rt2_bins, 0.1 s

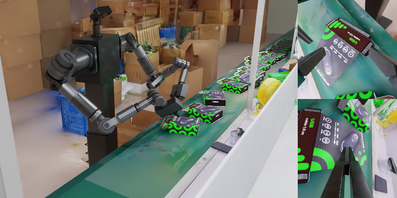R 494 98 115, 35 66 -66, 86 5 51, 0. L 442 210 119, -9 -51 -85, -64 69 -34, 80. Camera 951 -1672 888, -33 88 -34, 94 35 0

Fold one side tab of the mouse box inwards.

0 128 128 128 128 128 128 255 129 129 128 128 128 128 0
